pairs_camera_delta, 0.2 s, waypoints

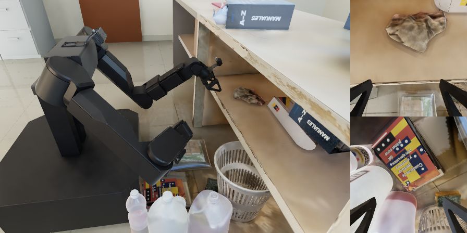R -18 230 979, -7 89 46, 49 -37 79, 99. L 216 -165 1138, 73 50 47, 11 60 -80, 100. Camera 573, 0 -83 -56

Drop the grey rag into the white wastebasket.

R: position x=+0 y=-1 z=+1 rotation rx=-0.2 ry=-0.1 rz=+0.0 | L: position x=+20 y=+7 z=-1 rotation rx=-0.9 ry=-1.7 rz=+1.8 grip=-1
